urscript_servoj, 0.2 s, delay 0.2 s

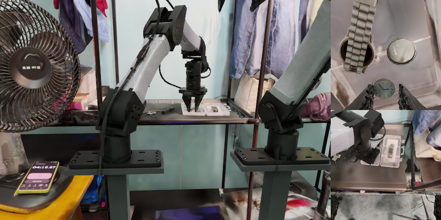R joints 26 65 101 -85 17 18, 222 -134 374, 69 2 -72, 2 -100 -1, 94. L joints -31 139 117 -67 0 -6, 407 -49 17, 1 -1 -100, -41 -91 0, 27. Camera -471 102 251, 97 -4 -25, -4 -100 0
servoj([0.4522, 1.1258, 1.7608, -1.4852, 0.2998, 0.3206]) # right
rq_move(0) # right
servoj([-0.5329, 2.4211, 2.0377, -1.1683, 0.0045, -0.1130]) # left
rq_move(182) # left

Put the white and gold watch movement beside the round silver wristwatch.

servoj([-0.5080, 2.3842, 2.2442, -1.3461, 0.0256, 0.1465]) # left
